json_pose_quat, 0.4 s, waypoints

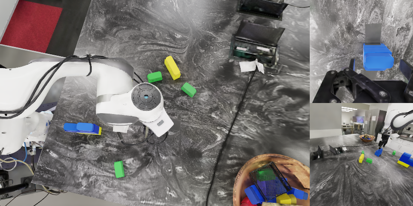R 502 -92 109, 0 1 -100, 29 96 0, 88. Camera 496 -231 961, 4 22 -97, 98 -20 0
{"arm": {"position": [0.502, -0.092, 0.109], "rotation": [0.001, -0.146, -0.989, -0.002], "gripper": 0.088}}

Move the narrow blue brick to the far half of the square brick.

{"arm": {"position": [0.511, -0.087, 0.053], "rotation": [0.002, -0.148, -0.989, -0.002]}}
